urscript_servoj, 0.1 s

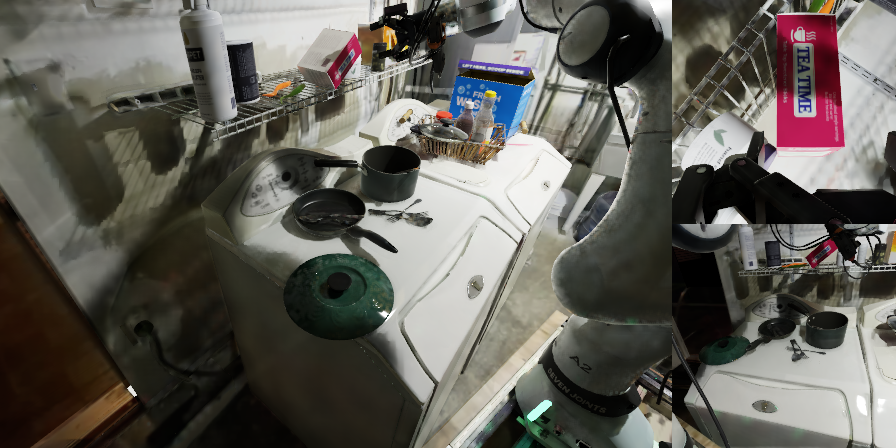R joints -38 22 14 -77 67 118 -31, 772 -169 420, 71 62 -34, -13 59 80, 84. Camera 18 532 547, 64 -49 -59, -60 -80 2
servoj([-0.6561, 0.3876, 0.2500, -1.3406, 1.1688, 2.0539, -0.5456])
rq_move(0)

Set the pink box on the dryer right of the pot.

servoj([-0.5970, 0.4661, 0.2592, -1.2572, 1.1449, 2.1186, -0.5123])
